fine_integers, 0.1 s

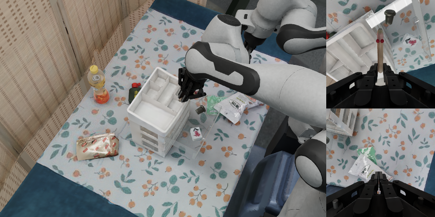R 324 -263 276, 16 2 -99, 16 -99 0, 1. L 457 -16 282, 24 30 -92, -82 57 -4, 11. Camera 264 610 1327, 20 -46 -87, -92 -39 0
32396,-26288,27588,-31098,-2487,-2603,147,45729,-1570,28178,-12959,24473,2128,1080

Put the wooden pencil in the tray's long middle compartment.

32416,-26307,27596,-31089,-2490,-2608,0,49733,-2234,28623,-15327,22375,3809,46
